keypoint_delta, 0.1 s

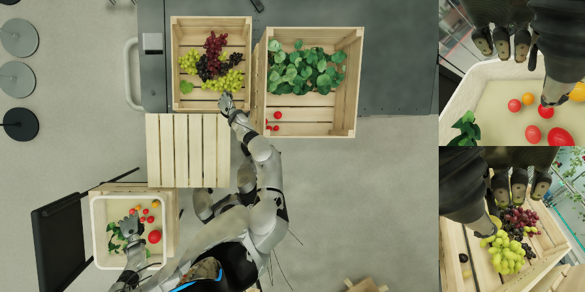R 41 777 119, 19 96 19, -79 3 61, 12, tips -22 78 138, -23 107 141, -20 81 88, -31 82 80, -48 89 77. L -359 717 -401, -7 97 -21, -50 15 85, 46, tips 4 63 143, 3 125 144, 11 84 89, 24 88 82, 39 94 78. Camera 987, 0 99 -10, 100 0 0

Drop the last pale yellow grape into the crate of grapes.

R507493513493499511513497497r500500500 L500500500497500504502499497t500501500i500499500l500500500
